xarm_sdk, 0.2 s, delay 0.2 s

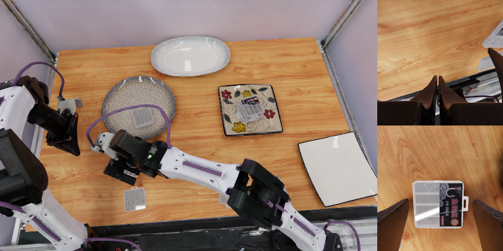R 257 229 23, 20 60 -78, 94 -33 -1, 86. L 287 385 78, -15 -30 -94, 2 -95 30, 0. Camera 50 43 795, 40 -1 -91, -2 -100 0
right.set_servo_cartesian([257.2, 228.8, 23.3, -179.4, -38.9, 70.5])
right.set_gripper_position(839)
left.set_servo_cartesian([287.0, 385.2, 78.4, 162.3, 8.3, -1.4])
left.set_gripper_position(0)

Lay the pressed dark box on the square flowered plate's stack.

right.set_servo_cartesian([257.3, 228.8, 17.3, -179.6, -38.7, 71.0])
right.set_gripper_position(850)
left.set_servo_cartesian([286.8, 385.2, 78.5, 162.3, 8.4, -1.5])
